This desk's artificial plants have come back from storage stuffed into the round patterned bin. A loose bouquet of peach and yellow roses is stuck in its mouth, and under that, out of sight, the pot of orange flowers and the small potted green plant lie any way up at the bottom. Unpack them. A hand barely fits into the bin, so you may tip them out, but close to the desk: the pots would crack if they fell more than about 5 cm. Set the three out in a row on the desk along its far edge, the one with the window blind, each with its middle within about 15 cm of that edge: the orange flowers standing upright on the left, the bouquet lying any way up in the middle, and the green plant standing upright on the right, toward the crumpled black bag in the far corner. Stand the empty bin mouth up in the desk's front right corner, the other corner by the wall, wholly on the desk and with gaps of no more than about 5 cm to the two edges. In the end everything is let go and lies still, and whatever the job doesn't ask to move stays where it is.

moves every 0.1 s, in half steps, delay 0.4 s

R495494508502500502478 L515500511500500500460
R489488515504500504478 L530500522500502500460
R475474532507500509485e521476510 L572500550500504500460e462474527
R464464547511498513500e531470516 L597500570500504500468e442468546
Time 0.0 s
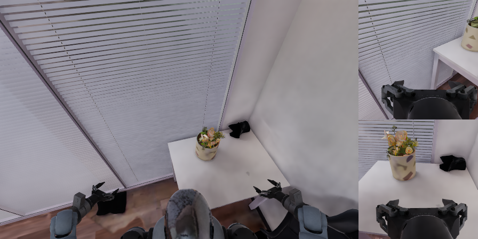C547 R618748348469558575593501537103e614717207 L397747345531558575593500462104e399715204

R453460559511496513500 L621506574498508500480
R449452566513498517500 L620502580498508500490
R442450572511500519500e545490546 L624498582500508500500e415470614
R442456574509500519500e550470550 L622500580500508502500e417450632
R440468572503500516500 L620506576498508502500
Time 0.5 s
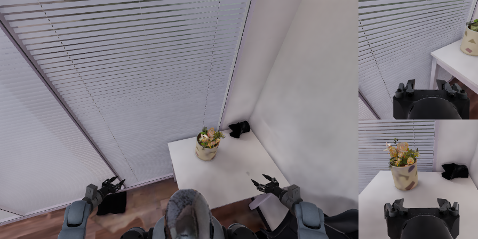C547 R613742356465551579593505537082e618714210 L410747357531558575592500462048e390712212

R440470574499502516500 L618502579498506502500
R438470575497502516500e556464581 L616500581500506502500
R438472577493502515500e557448589 L612502583
R440484578487504513500 L606504583498504500500
R442484578485506511500 L608504583498506502500
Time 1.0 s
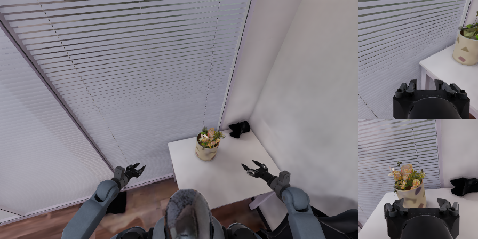C547 R599731375459538583591519536082e630712224 L441747380534559573591499458043e372703245

R442490578481506507500 L604504586
R444492580480508504500 L607500589500504502500
R443496582478508500500 L605500588
R445500582476510498500 L603498592500502500500
R445504584474510496500 L605498590e587498615
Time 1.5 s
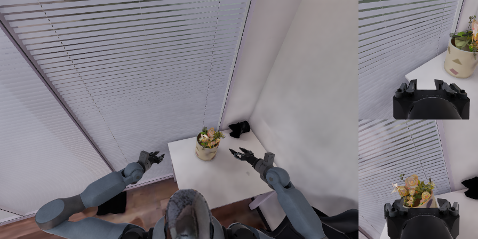C547 R583725396458541581589534529082e642702250 L471747401537560571589499454043e371686292

R445510584473510492500 L605498592502502500500e594504604
R456510577475510490500 L601500588
R462510569479510490500 L595498588500502500500
R478506550484508495500 L567496567
R487504533490504497500 L539498545
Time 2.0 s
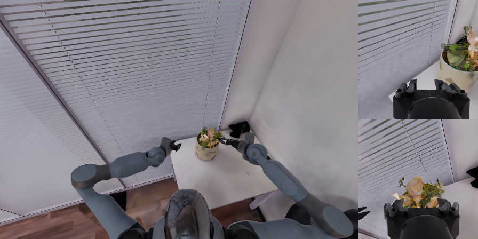C547 R567727416465560572591539512082e644687285 L500747423540560569587500451043e392679327

R501504516496504498500 L514502521
R500502504 L508500507
hold
hold
hold
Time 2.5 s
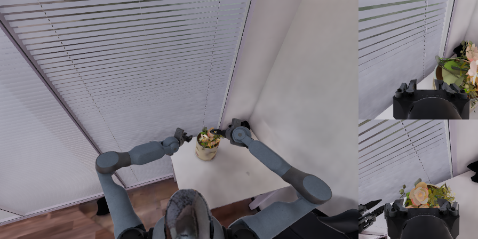C547 R560729429473572564594535501082e635676308 L518747438541560569586500449043e410680342

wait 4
R498508506
R495516514
R490534527
R487546539498502498500
R489550537
R491542537
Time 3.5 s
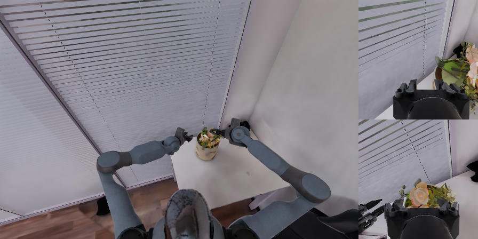C547 R559730429473572564594534501082e634676310 L519747439541560569586500449043e411680343

R494534532
R494530526
R496520520e487490515
R501514514e489488509
R501502508500500500460
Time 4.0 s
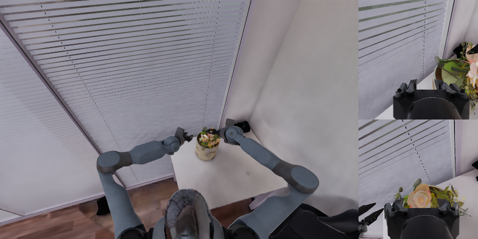C547 R555740437474573563594534500082e630677318 L519747439541560569586500449043e411680343

R502496504500500500460
R502496502500500500460
R498500500500500500460
R498500500500500500460
R498500500500498500460
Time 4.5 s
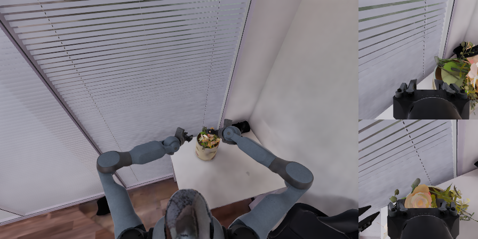C547 R555744441474573563594534499064e627676321 L519747439541560569586500449043e411680343

R498500500500498500460
R500492500
R500486500
R500466502
R502450502
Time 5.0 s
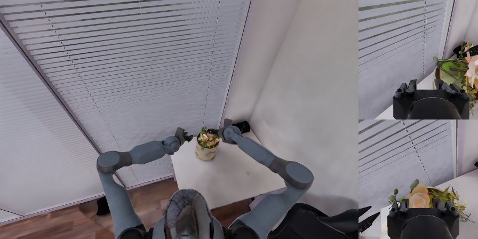C547 R554744441474573563594534500055e627676321 L519747439541560569586500449043e411680343

R502422506
R502406506504502502490
R499398508510502503490
R502404506512500503490
R502434502508500503490
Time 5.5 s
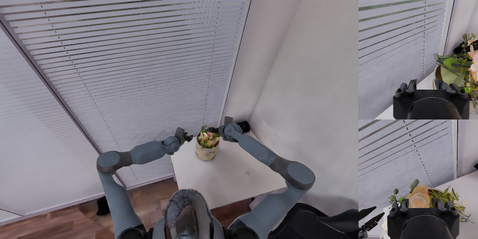C547 R554738440474574562594533500054e627674321 L519747439541560569586500449043e411680343

R502456502506500502490
R500480500
R500490500e500490496
R500496500
hold
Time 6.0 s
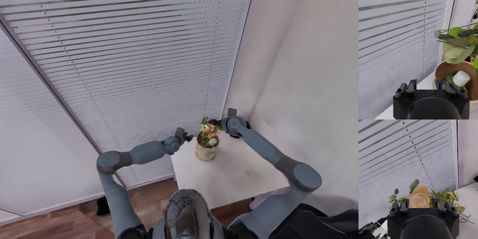C547 R554717441473569567594535501053e628669318 L519747439541560569586500449043e411680343

hold
hold
hold
L508508503
L515514507
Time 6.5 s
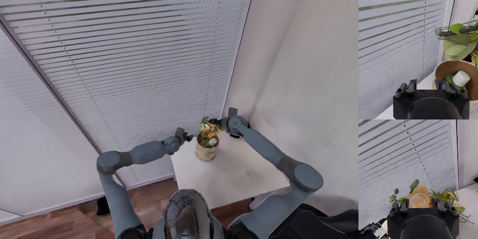C547 R554716441473569567593536502053e628668317 L519747439541560569586500449043e412680343

L533532519
L546544530500496500500
L550556532
L546556534500496500500
L531552535
L523546534
L513538533
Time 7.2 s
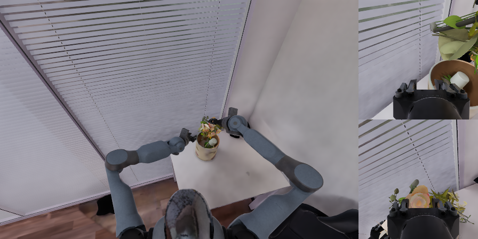C547 R554716441472569567593536502053e628668317 L528754442541560569586499449043e419684348

L510534529
L504524520e514530505
L501516514e506528502
L500506506500498500460
L498500504502498500460
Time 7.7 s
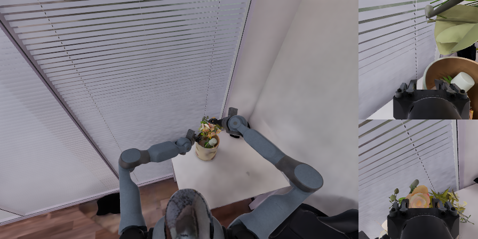C547 R554716441472569567593536502053e628668317 L537765449540560569587499450043e431691353

L498498502502498500470
L498500500500500500490
L500500500500500500491
L500500500500500500491
L500500500500500500491
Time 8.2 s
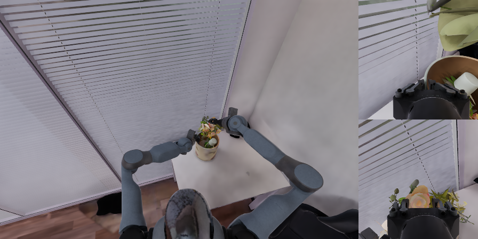C547 R554716441472569567593536502053e628668317 L537768452539560570587500451011e433695353

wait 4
R498500502500496500490 L500490500
R498498504500492500490 L500482500
R497498510500486496490 L503474482500514500491
R493496515500480496490 L505466466502528498491
R490496519500476496490 L502472446502546498491
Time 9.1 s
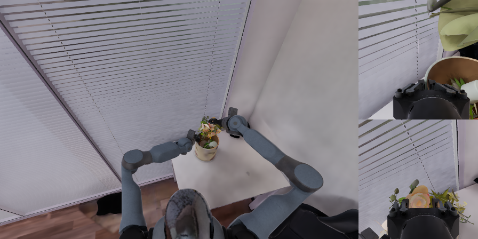C547 R554715441472569567593536502053e628668317 L537768452539560570587500452010e433695353

R496496522500476496490e459424505 L506482428502558500491
R498496520500476494490e440390501 L512490421502558500491e455484482
R510488523503478490490 L522488421502554498491e473490488
R508496523503478492490 L532488420500552498491
R504508520500478494490e442460526 L538488423502550498491
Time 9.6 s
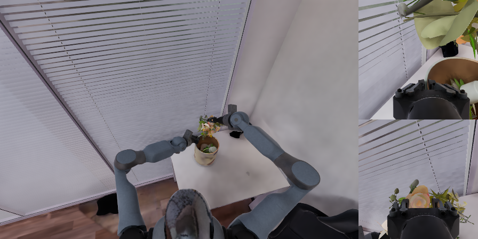C547 R551715444462569562592534519053e624665320 L538765441556560556571499430010e425691351

R502520520498478494490e447478532 L540488431502546498491
R502524522501478492490 L542492427502544498491
R502558522500480494490 L527502458502528498491
R500588520500480496490 L511512487502512500491
R499614514498480496490e464536553 L502514502
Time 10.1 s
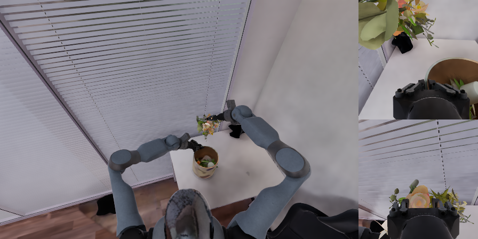C547 R548715448452570552587529541053e610648324 L545765418577561522528499404010e420688349

R497622514498480496490e458544555 L502510502e498518500
R499628514498480494490 L504506500e498516500
R501630514500482494490
R501624514500484496490
R499620512498484496490
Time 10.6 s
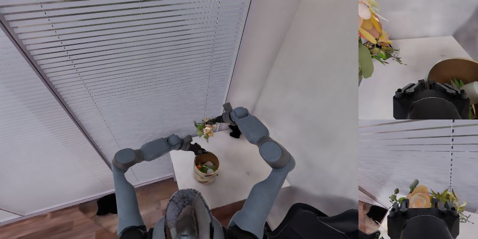C547 R547734453445572543577525558053e602655335 L550767410579560509510500401010e424688350

R503610510498490496490
R504600506500496498490
R504576502
R502560500
R500532502
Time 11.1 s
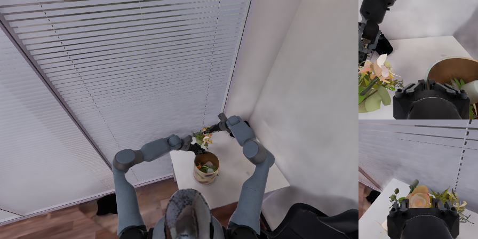C547 R545765456441574534568522570053e594672348 L550768410579560509511500401010e424690350

R500518500
R500504502
hold
hold
hold
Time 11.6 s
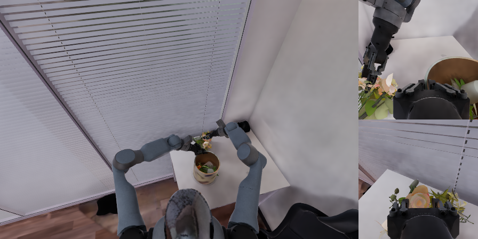C547 R546781456442574533567521571053e591684351 L550768410579560509511500401010e424690350

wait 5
R500500500500500500530 L500500500500500500522
R500500500500500500530 L500500500500500500522
R506488494500500500525 L494486500500500500518
R515476491500500500509 L486474503500498500505
R531446482 L472444504
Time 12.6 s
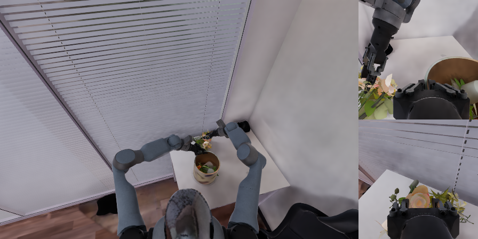C547 R546781456442574533567521571054e591684351 L550768410579560509510500401011e424689350

R544428473 L460424501
R538408455504494500460 L427432486502490500500
R525406434510490503460 L396454470502480500500
R515412407514488503470e592422407 L375476452498478500500e372492414
R509422386516484503489 L374482442498478500500e377500400
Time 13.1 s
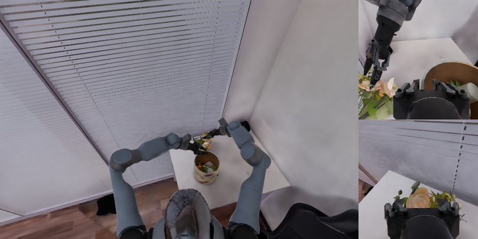C547 R550773454441574533567521571081e596677347 L547760408580560508510499401031e419686347

R496444371519480508500 L372482444500476500500
R499466363521480508500 L374480442500476500500
R503510362517482507500 L372484444500476500500
R500532372517482507500 L372482446500476500500
R497538406512488505500e558544426 L372482448500476502500
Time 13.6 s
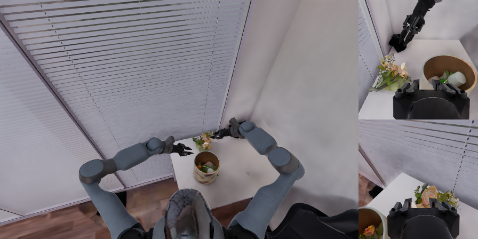C547 R557750435437568537560512579042e615660327 L518749401577559524529500404031e392681327

R497528442508492505500e538540451 L372480450500474502500
R492508475506496502500 L378480450500476500500
R495502492 L383482453500478500500
R496500496 L414488469500482500500
L445488482502488498500
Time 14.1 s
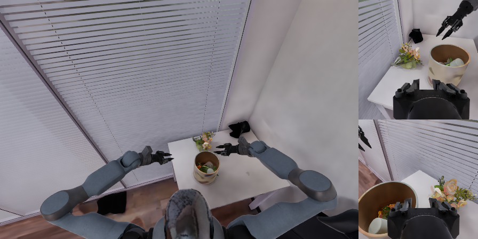C547 R560754407429560538548501588042e633663303 L483744388569560541551500414031e371686293

L475494490
L490500499
hold
L496500504
L496500504
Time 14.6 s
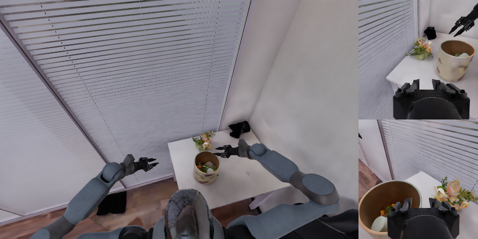C547 R559754405428559538547500588042e635665301 L462741379563559550563500422031e367696265

L496500504
L496500502
L496502502
hold
R498508504
R493518508
R483530513
R477538518
R475540518
R477536516
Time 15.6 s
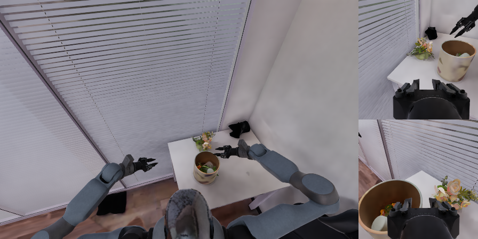C547 R558756405429559538547500588042e635665302 L461740379562559551563500423031e367697263

R479530514
R479528512
R485518511
R489510507
R495502508500500500460
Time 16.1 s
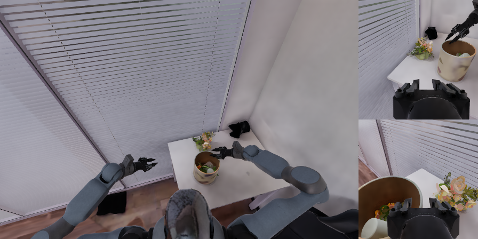C547 R553765408429559538547500588042e631666311 L461741379562559551563500423031e367697263

R498498506500500500460
R500496504502500500470
R500498502500500500489
R500500502500500500490
R500500502500500500490
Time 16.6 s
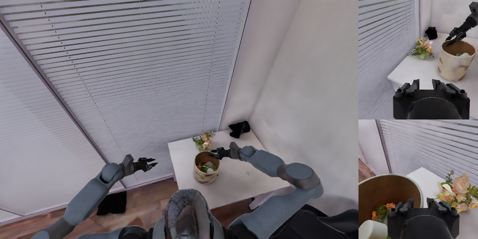C547 R550769410429559538547500588021e629667315 L461741379562559551563500423031e367697263

R500498502500500500490
R500498502
R500500502
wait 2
R500490500
R500480500
R498454498513490491490
R494432494525480484490
R494420494538474477490
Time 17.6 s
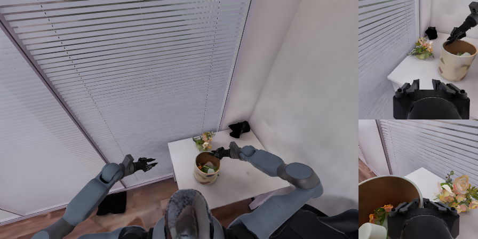C547 R550769410429559538547500588011e629667315 L461741379562559551563500423031e367697263

R497422490546470472490
R505438486548472474490e525492442
R509452485546474478490e531510440
R523470482548474478490
R529474482554474478490
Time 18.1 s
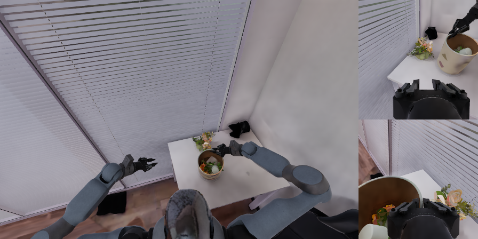C547 R552757409433563540532475592010e631662308 L461741379562559551563500423031e367697263

R539490483554480480490
R539502483552484482490
R536518481552488482490
R532526480551492484491
R522532480551496484491e500766368
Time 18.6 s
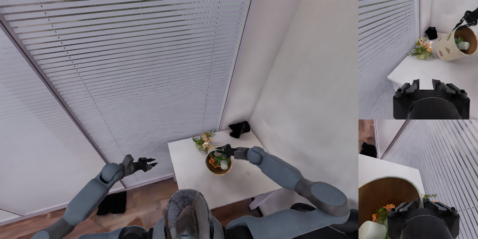C547 R560749406438557553500432573010e639666291 L461741379562559551563500423031e367697263

R514534481552498482491e476764368
R510544479562502473491e459776356
R495550467573504470491e442796339
R479542458573504470491e429806330
R468530453570502471491e418812317
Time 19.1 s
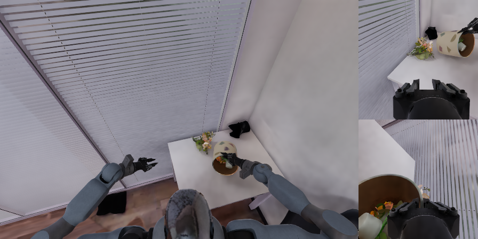C547 R571756402442542570482410540010e646687273 L461741379562559551563500423031e367697263

R461520455539500485490e411804302
R484504477529506486490e404792288
R495496484529510484490e396784285
R521500482529516484490e392754293
R571502491530528478490e401674336
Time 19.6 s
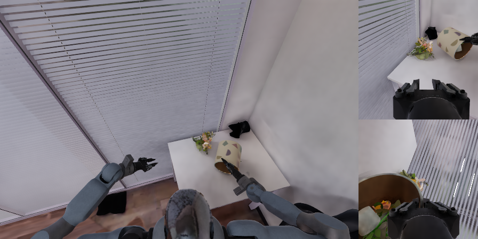C547 R571766397452519586464407501010e645698270 L461741379562559551563500423031e367697263

R572512500521528482490e438580419
R521504508517514489490
R503506510517506489490
R507512519517506489490
R512516525517510487490
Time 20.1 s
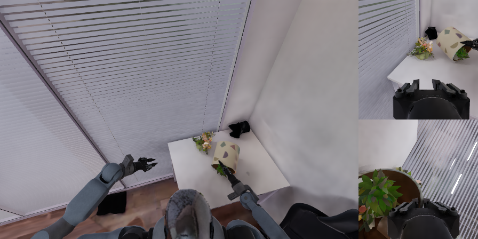C547 R568767394458505591453413483012e632734246 L461741379562559551563500423031e367697263

R500500500500500500490
R500500500500500500490
R498500500502500494490
hold
hold
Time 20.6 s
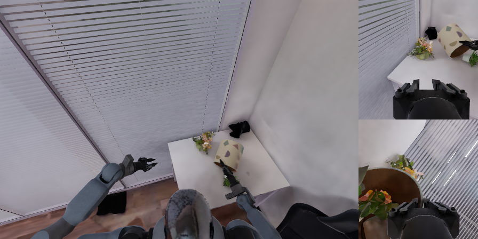C547 R571767397464496593445420475012e627742246 L461741379562559551563500423031e367697263

hold
hold
hold
hold
hold
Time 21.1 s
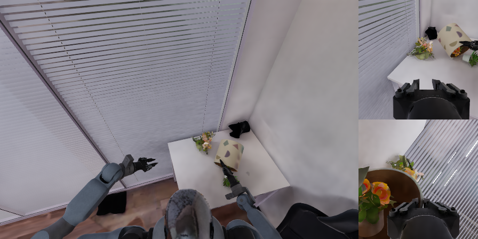C547 R571768397464496593444421475012e627742246 L461741379562559551563500423031e367697263

hold
hold
hold
R500494500
R500490500
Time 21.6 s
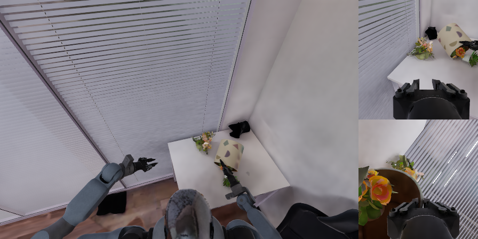C547 R571768397464496593444421475012e628741246 L461741379562559551563500423031e367697263

R504484500506498496490
R506480498510494495490
R522488506517488491490
R533498511521484490490
R548508524517486489490
R554510530515486489490
R559502539511486493490
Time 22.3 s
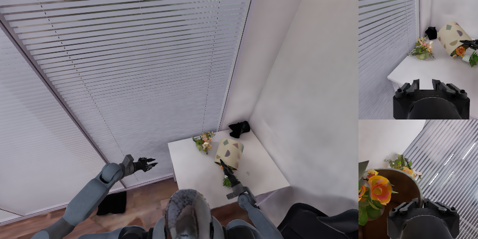C547 R571765396460493591443424469012e628741247 L461741379562559551563500423031e367697263

R559502545506488496490
R558496549504490498490
R558494551502490498490
R556486553502494498490
R556480553502496500490
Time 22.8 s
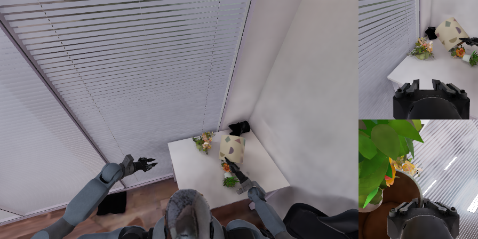C547 R581766402445485582444433451012e630742257 L461741379562559551563500423031e367697263

R539482537
R530490526
R511498511
R504498504
hold
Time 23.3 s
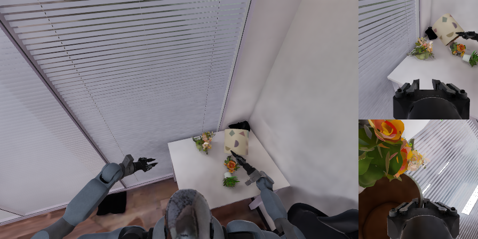C547 R593764414439484577448435445012e630744271 L461741379562559551563500423031e367697263

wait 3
R500486506
R501474514
R505446518500500506490
R511424519497502516490
R520418500491506533490
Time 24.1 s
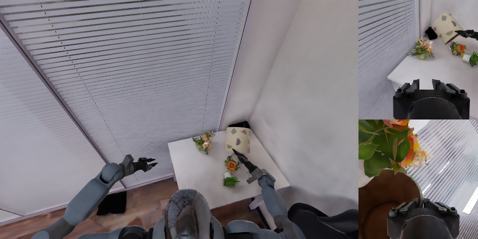C547 R596763417439484578448434446012e630744273 L461741379562559551563500423031e367697263

R526426478484506549490
R530450474480506551490
R536456481480508549490
R549458486478510550490
R555462488478512552490
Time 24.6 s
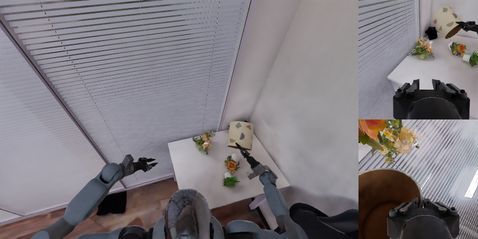C547 R600748419446477581460422451012e631742271 L461741379562559551563500423031e367697263

R559466489478514552490
R557466488476514552490
R559464489476516550490
R561462487478520550490
R557466484478520546490
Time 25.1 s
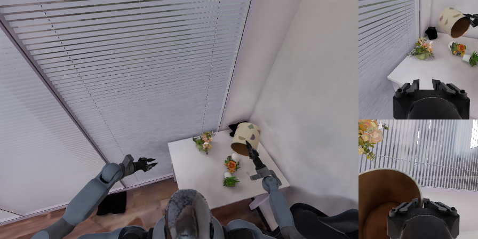C547 R615737416468474591501404472011e632740258 L461741379562559551563500423031e367697263

R551466486479520542490
R557460484478522544490
R559460485478522546490
R562466481478524546490
R562472479478526546490
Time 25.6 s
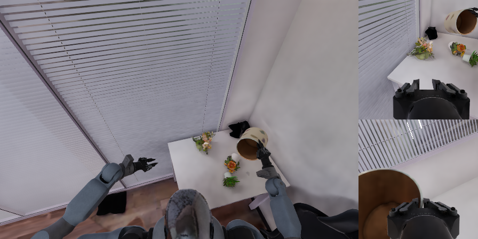C547 R634731414497488599543410490011e630739249 L461741379562559551563500423031e367697263

R560492471480528547490
R559508466480528547491
R547528464485524539491e504496504
R541532465490522531491e520460481
R543554459486524531491
